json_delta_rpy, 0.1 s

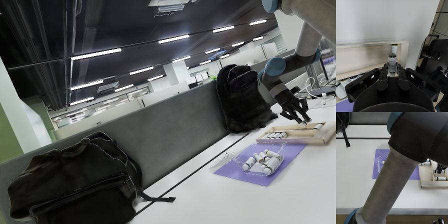R 476 -304 71, -43 20 -88, -90 -2 44, 21. Camera 71 598 381, 86 -51 -5, -49 -79 -37

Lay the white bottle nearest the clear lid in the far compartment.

{"arm": {"position": {"x": -0.5, "y": -3.6, "z": -1.4}, "rotation": {"roll": 0.8, "pitch": 0.2, "yaw": -0.1}, "grip": 0.01}}
